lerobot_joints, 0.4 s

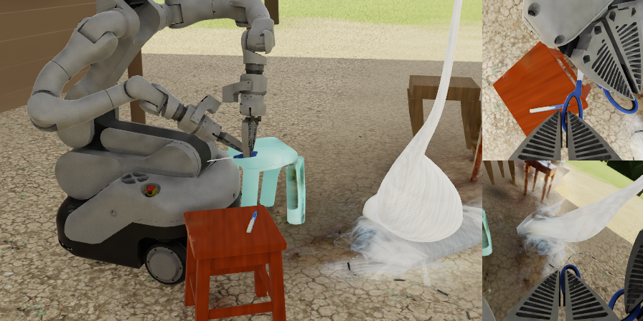R joints -83 -49 -3 -158 18 -53 2, 421 -92 484, 73 41 -55, 64 -69 33, 6. L joints -47 4 106 -73 -3 -27 -61, 460 -186 511, 1 -25 -97, 8 97 -25, 7. Camera 971 -1676 1060, -32 88 -34, 94 34 0
{"right_j1.pos": -83.1, "right_j2.pos": -49.0, "right_j3.pos": -2.9, "right_j4.pos": -157.7, "right_j5.pos": 17.6, "right_j6.pos": -52.8, "right_j7.pos": 1.9, "right_grip.pos": 5, "left_j1.pos": -47.4, "left_j2.pos": 4.1, "left_j3.pos": 105.9, "left_j4.pos": -72.7, "left_j5.pos": -3.5, "left_j6.pos": -26.6, "left_j7.pos": -61.1, "left_grip.pos": 6}

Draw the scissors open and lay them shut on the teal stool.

{"right_j1.pos": -83.1, "right_j2.pos": -48.9, "right_j3.pos": -3.1, "right_j4.pos": -157.8, "right_j5.pos": 17.6, "right_j6.pos": -52.9, "right_j7.pos": 1.7, "right_grip.pos": 0, "left_j1.pos": -48.8, "left_j2.pos": -4.9, "left_j3.pos": 107.6, "left_j4.pos": -61.3, "left_j5.pos": -0.9, "left_j6.pos": -41.2, "left_j7.pos": -59.8, "left_grip.pos": 0}
